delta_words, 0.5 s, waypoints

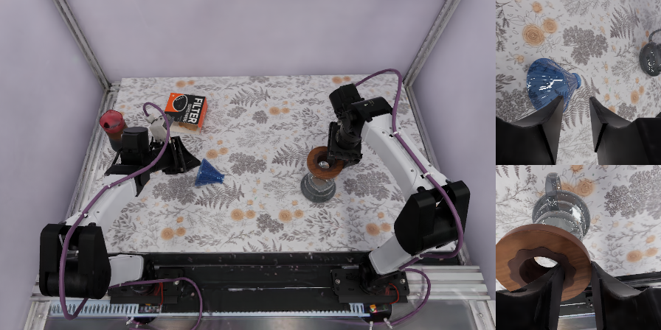R 235 786 470, 4 96 27, 99 0 -16, 31. L -175 817 496, 60 51 61, 78 -55 -30, 30. Camera 953, -1 86 51, 100 2 0

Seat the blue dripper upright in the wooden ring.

R right 0 tipaway 0 close 31 L left 21 down 15 near 8 tipaway 4 cw 6 tipright 9 close 1
